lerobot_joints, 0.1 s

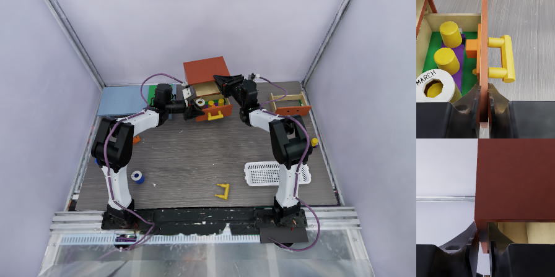R joints 17 115 73 42 -10 90, 543 -63 243, 89 46 0, 0 0 -100, 8. L joints -20 115 76 16 56 20, 436 5 150, 21 -95 -23, -98 -21 1, 8. Camera -164 -24 929, 51 0 -86, -1 -100 -1
{"right_j1.pos": 17.0, "right_j2.pos": 115.3, "right_j3.pos": 73.5, "right_j4.pos": 41.8, "right_j5.pos": -9.6, "right_j6.pos": 89.7, "right_grip.pos": 9, "left_j1.pos": -20.0, "left_j2.pos": 115.4, "left_j3.pos": 75.6, "left_j4.pos": 16.0, "left_j5.pos": 55.6, "left_j6.pos": 19.6, "left_grip.pos": 9}

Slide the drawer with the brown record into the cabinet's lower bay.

{"right_j1.pos": 17.0, "right_j2.pos": 115.3, "right_j3.pos": 73.4, "right_j4.pos": 41.8, "right_j5.pos": -9.6, "right_j6.pos": 89.7, "right_grip.pos": 0, "left_j1.pos": -18.9, "left_j2.pos": 117.6, "left_j3.pos": 79.9, "left_j4.pos": 12.6, "left_j5.pos": 57.0, "left_j6.pos": 20.5, "left_grip.pos": 0}
